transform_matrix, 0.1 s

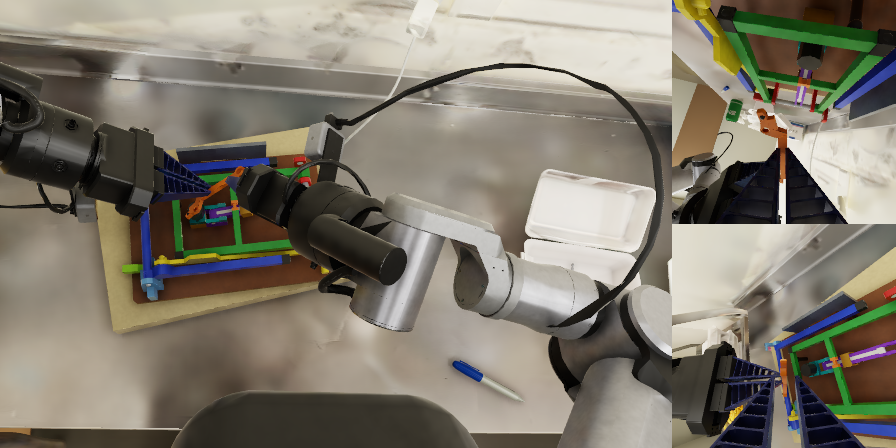R 422 47 210, 56 57 -60, -6 -69 -72, 22. L 422 96 181, -1 -80 -59, 96 15 -22, 7. Camera 142 10 878, 32 -13 -94, 1 -99 14
right matrix: 0.827 -0.061 0.558 0.422 -0.439 -0.690 0.575 0.047 0.350 -0.721 -0.598 0.210; gripper: 0.022
left matrix: -0.269 0.963 -0.011 0.422 0.575 0.151 -0.804 0.096 -0.772 -0.223 -0.595 0.181; gripper: 0.007

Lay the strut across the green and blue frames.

right matrix: 0.827 -0.060 0.560 0.426 -0.439 -0.690 0.575 0.052 0.352 -0.721 -0.596 0.206
left matrix: -0.270 0.963 -0.011 0.422 0.575 0.152 -0.804 0.096 -0.772 -0.223 -0.595 0.181; gripper: 0.000
